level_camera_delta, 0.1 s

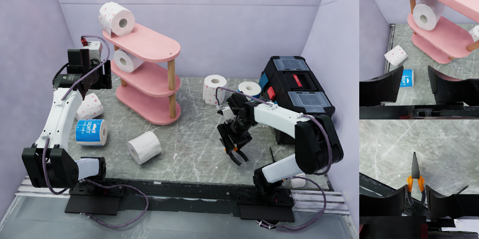R 207 812 683, -22 94 28, 87 6 48, 46. L -293 584 818, 3 43 90, 100 0 -4, 63. Camera 884, 0 69 72, 100 0 0

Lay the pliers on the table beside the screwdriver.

R582509474499543494454 L500500500500500500501
